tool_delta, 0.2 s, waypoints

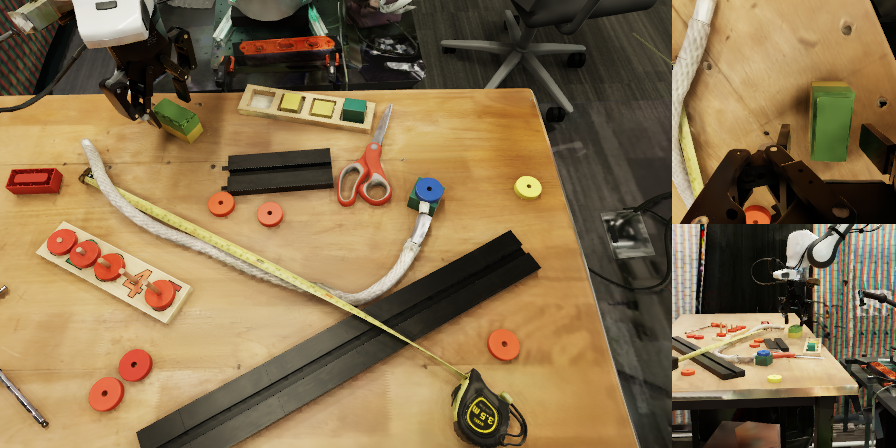R -253 489 449, -1 100 -5, 52 5 85, 56. Camera 541, -1 89 46, 100 1 0

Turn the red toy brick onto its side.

R523461466503519481510
